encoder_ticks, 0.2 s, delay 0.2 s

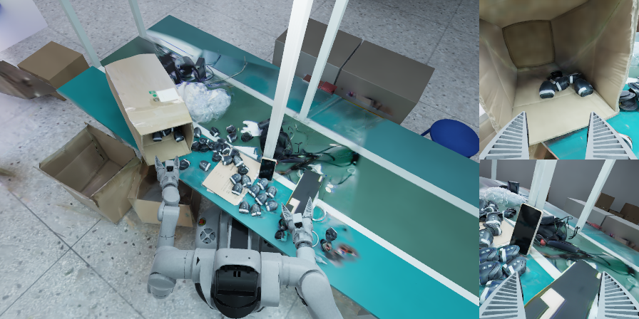R joints -162 -28 17 -168 10 -26 -16, 361 -257 136, 93 1 -37, 14 -94 32, 119. L joints 99 14 -9 -140 -7 62 13, 576 403 109, 87 31 -37, 23 -94 -26, 94. Camera -160 -4 1347, 52 2 -85, 6 -100 2
206,1732,2240,141,2163,1747,1865,119,3169,2202,1946,456,1972,2751,2191,94

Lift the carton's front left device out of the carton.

206,1732,2240,141,2163,1747,1865,119,3001,2212,1953,698,1982,2678,2194,83
